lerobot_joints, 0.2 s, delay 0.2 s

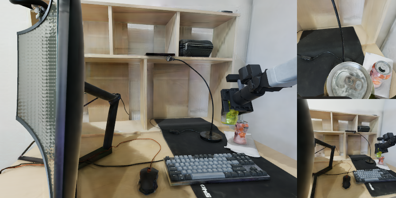R joints -9 104 81 -5 1 1, 520 -84 196, 87 -15 -48, -17 -98 -1, 65. Camera -59 396 369, 97 -16 -16, -16 -99 1
{"j1.pos": -9.0, "j2.pos": 104.1, "j3.pos": 80.8, "j4.pos": -5.1, "j5.pos": 0.7, "j6.pos": 0.8, "grip.pos": 88}

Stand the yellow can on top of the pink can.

{"j1.pos": -9.2, "j2.pos": 102.4, "j3.pos": 80.9, "j4.pos": -4.9, "j5.pos": -0.1, "j6.pos": -0.2, "grip.pos": 79}
